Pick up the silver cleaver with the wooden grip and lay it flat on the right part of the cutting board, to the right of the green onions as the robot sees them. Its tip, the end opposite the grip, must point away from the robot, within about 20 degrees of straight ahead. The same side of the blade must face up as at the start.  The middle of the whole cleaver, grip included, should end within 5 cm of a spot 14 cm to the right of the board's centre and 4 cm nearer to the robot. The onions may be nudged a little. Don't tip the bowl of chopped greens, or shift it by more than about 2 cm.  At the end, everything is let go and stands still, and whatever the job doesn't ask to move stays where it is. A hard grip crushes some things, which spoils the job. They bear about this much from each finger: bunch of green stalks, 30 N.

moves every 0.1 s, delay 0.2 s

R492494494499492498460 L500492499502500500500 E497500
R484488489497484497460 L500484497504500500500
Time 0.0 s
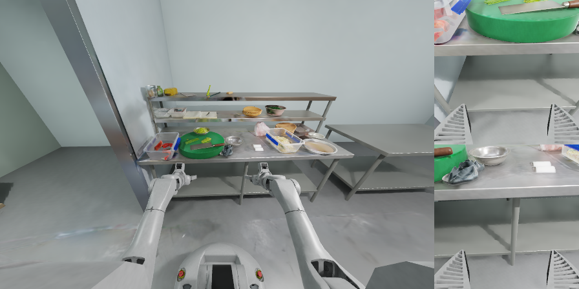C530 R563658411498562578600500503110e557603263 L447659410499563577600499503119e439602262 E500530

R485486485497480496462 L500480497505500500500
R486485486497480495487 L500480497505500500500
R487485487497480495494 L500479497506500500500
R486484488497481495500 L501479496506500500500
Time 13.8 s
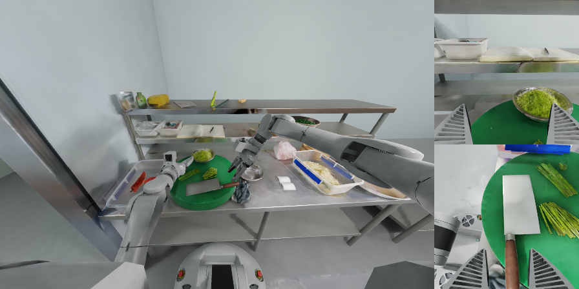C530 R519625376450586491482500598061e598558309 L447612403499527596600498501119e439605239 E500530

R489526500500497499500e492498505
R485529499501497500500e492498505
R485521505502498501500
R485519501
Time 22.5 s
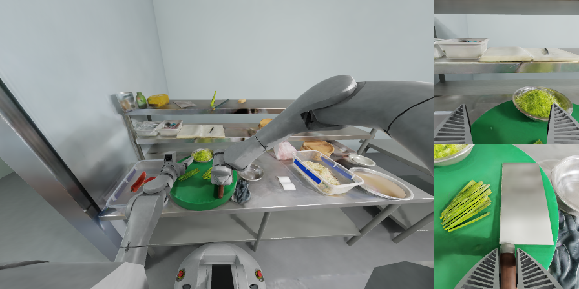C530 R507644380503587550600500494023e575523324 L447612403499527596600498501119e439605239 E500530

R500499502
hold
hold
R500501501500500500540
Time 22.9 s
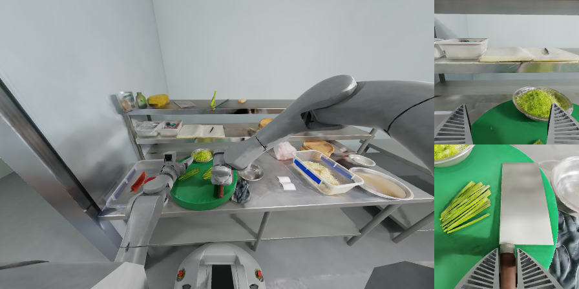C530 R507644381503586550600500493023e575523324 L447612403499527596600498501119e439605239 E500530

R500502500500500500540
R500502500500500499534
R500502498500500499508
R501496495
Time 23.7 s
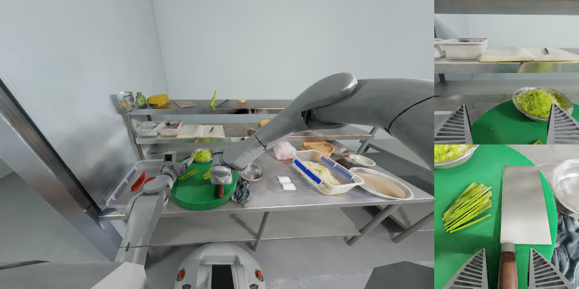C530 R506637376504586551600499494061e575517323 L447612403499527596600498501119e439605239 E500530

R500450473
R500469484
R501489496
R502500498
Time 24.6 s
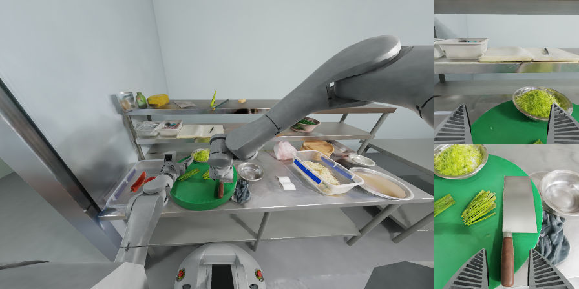C530 R506623369504586551600499493061e578508322 L447612403499527596600498501119e439605239 E500530

hold
hold
hold
hold
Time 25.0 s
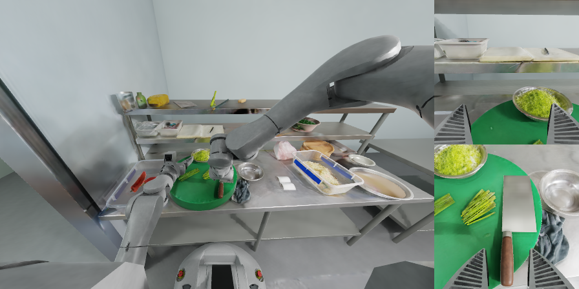C530 R506623369504586551600499493061e578508322 L447612403499527596600498501119e439605239 E500530

hold
hold
hold
hold
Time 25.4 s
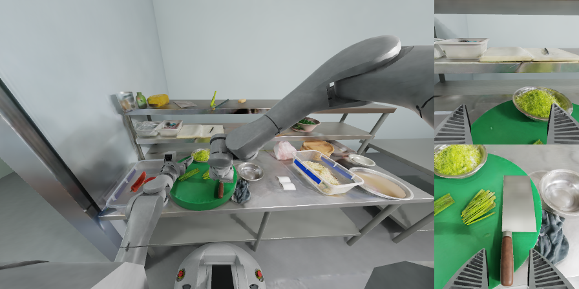C530 R506623369504586551600499493061e578508322 L447612403499527596600498501119e439605239 E500530

hold
hold
hold
hold
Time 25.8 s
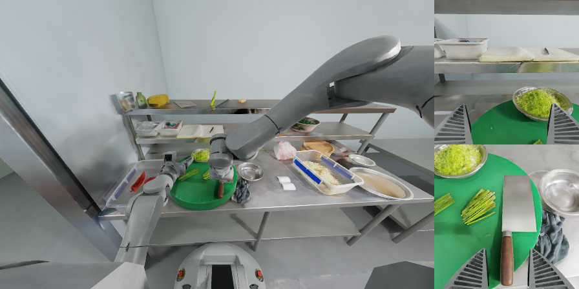C530 R506623368504586551600499493061e578508322 L447612403499527596600498501119e439605239 E500530

done
